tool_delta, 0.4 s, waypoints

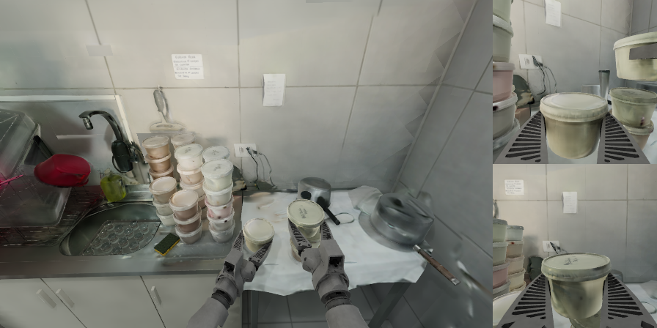R 194 507 484, -4 0 100, 100 0 4, 100. L 32 618 513, 44 5 90, 90 0 -44, 102. Base. Camera 749, -1 50 87, 100 1 0

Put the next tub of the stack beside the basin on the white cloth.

R501500500500500500485 L468520531497504500482 B500501500
